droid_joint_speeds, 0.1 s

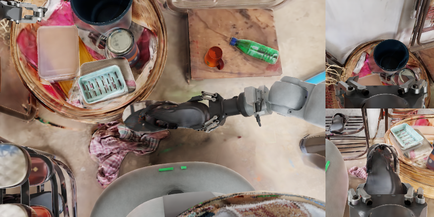R joints 3 34 -80 95 43 10 -28, 347 -46 239, 2 83 -56, 100 -2 0, 75. L joints 79 34 -39 -108 -122 34 -6, 548 326 552, 56 -15 -81, -29 -96 -2, 97. Camera 115 42 1230, 25 -1 -97, -6 -100 0

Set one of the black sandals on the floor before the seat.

[0.00, 0.02, -0.01, -0.28, 0.04, 0.02, -0.11, 0.49, 0.00, 0.00, 0.00, 0.00, 0.00, 0.00, 0.00, 0.00]
